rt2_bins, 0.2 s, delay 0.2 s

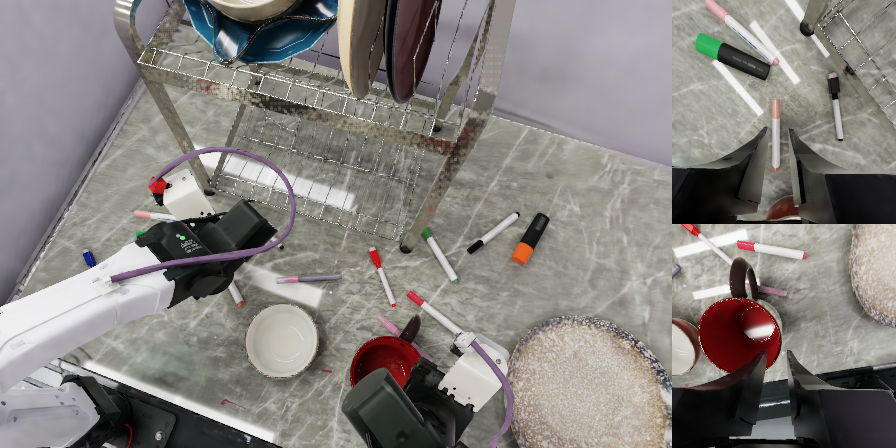R 185 -127 137, 55 -11 -83, -19 -98 0, 28. L 293 248 71, 40 50 -77, 78 -63 -1, 27. Camera 169 -9 760, 32 11 -94, 33 -94 0

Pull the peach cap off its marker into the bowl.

0 128 128 128 128 128 128 173 128 133 118 129 130 126 177
